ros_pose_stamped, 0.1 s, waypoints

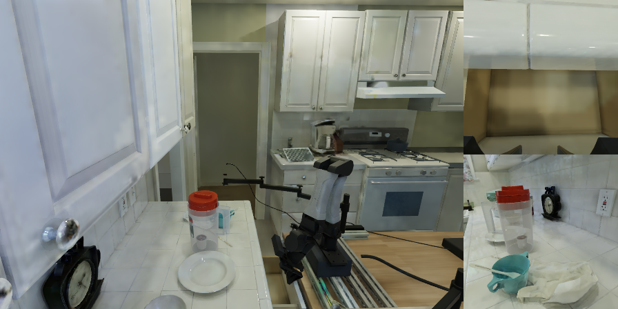R 188 71 143, 51 -11 -86, -5 -99 9, 45. Camera 464 861 871, -6 -96 -26, -100 6 0
pose: {position: {x: 0.1880, y: 0.0713, z: 0.1430}, orientation: {x: 0.963, y: -0.014, z: 0.264, w: 0.052}}
gripper: {position: 0.0448}

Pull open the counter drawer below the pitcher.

pose: {position: {x: 0.1819, y: 0.0541, z: 0.1482}, orientation: {x: 0.964, y: -0.009, z: 0.251, w: 0.082}}
gripper: {position: 0.0413}
